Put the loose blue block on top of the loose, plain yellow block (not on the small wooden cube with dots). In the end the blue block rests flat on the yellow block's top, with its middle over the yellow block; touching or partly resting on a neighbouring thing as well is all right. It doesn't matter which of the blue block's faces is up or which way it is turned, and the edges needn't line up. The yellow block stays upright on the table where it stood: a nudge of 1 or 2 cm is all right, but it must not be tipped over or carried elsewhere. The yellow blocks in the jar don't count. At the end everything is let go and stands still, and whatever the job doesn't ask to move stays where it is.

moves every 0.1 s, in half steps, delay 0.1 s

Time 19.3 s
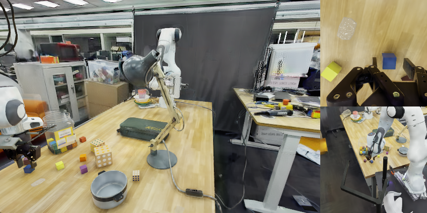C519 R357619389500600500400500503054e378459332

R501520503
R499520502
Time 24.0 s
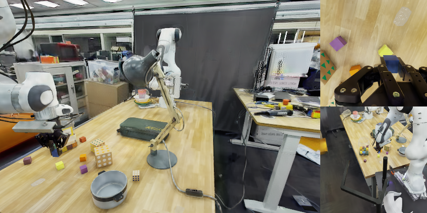C519 R387606395500600500400500501026e392452323

R500528500
R500538500
R502540505
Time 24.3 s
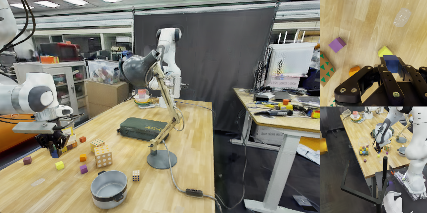C519 R387607394499600499400499501026e392452324

R504532508
R505528510
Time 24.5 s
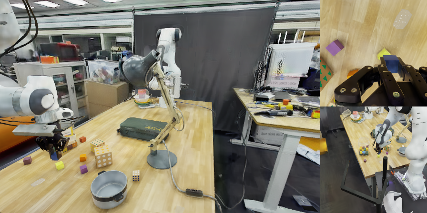C519 R387610394499600498400499501026e393454326

R505524510506500496490
R505524510506498496490
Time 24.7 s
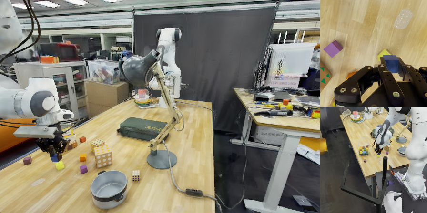C519 R387612394498600498400498502026e393455327

R505524510506498496490
R505524510506500496490
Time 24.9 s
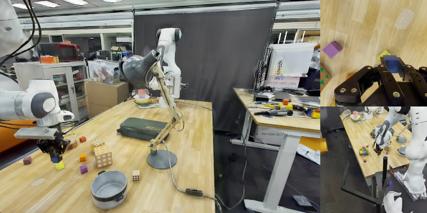C519 R387613394499600498400499502026e393456328

R505522510506500496490
R505516510506500496490
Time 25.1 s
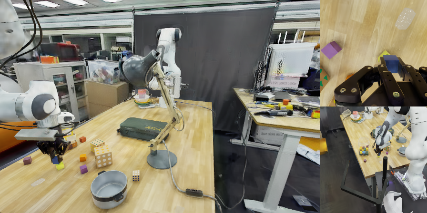C519 R387614394499600498400499501026e393457329

R503510510506500496490
R503506510506500496490
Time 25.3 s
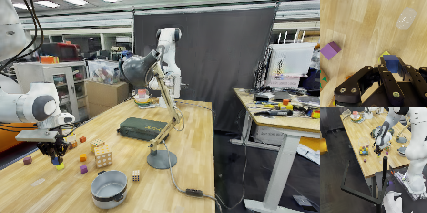C519 R387616394499600497400499501026e393457330

R505504510506500496490
R502504507
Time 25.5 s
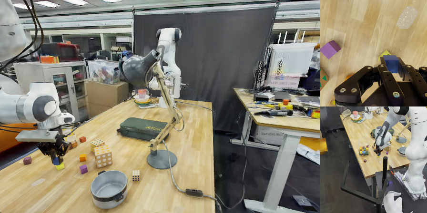C519 R387616395499600498400499501026e393458330

R501502503
hold
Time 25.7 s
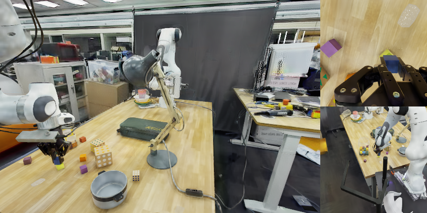C519 R387616395500600499400500501026e392458330

hold
hold
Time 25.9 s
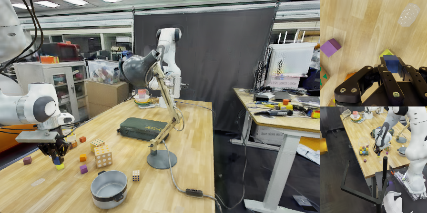C519 R387616395500600500400500501026e392458330

hold
R501500498500500500521
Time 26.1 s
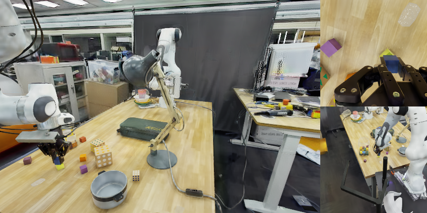C519 R387616395501600500400501501026e392458330

R501500498500500500521
R501500498500500500521
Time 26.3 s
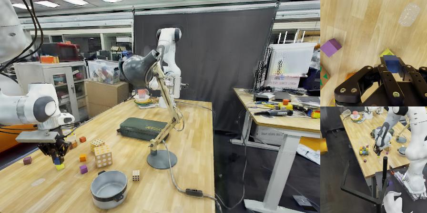C519 R387616395501600500400501501030e392458330

R499500497500500500512
hold
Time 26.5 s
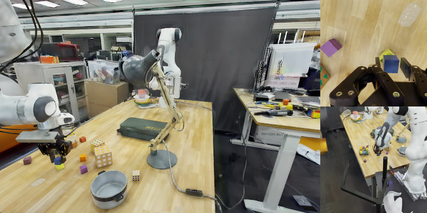C519 R387616395501600500400501501045e392458330

hold
hold
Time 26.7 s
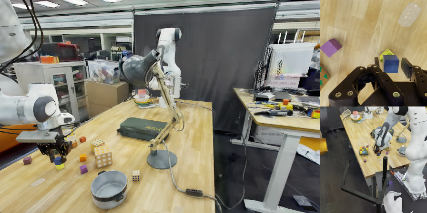C519 R387616395501600500400501501046e392458330

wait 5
R502478501
R502456501
R500422500
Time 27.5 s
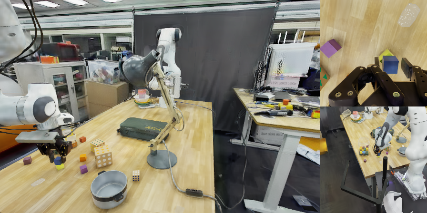C519 R387616395501600500400501501046e392458330

R499392496
R500392489
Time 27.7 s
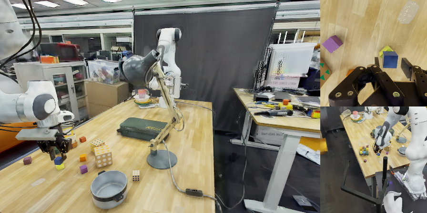C519 R387612397501600502400501501046e392456328

R500404483
R501436479495498502500
